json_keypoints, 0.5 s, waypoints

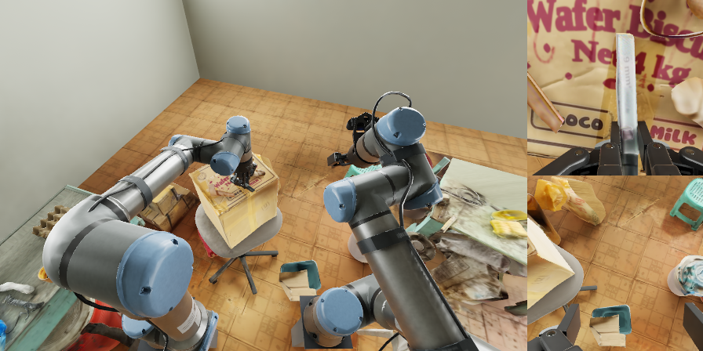R 377 -337 530, 47 0 -88, 0 -100 0, 87. L 465 10 322, 0 0 -100, 75 -66 0, 17. Camera -109 -67 1075, 64 0 -77, -1 -100 -1
{"right": {"points": [321.3, -336.2, 636.5, 377.5, -283.2, 530.3, 377.3, -390.4, 530.7]}, "left": {"points": [465.2, 9.9, 441.9, 479.0, -1.9, 321.9, 451.1, 22.5, 322.0]}}

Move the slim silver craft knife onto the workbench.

{"left": {"points": [440.6, 117.7, 570.4, 449.6, 113.1, 450.4, 432.1, 123.8, 450.4]}}
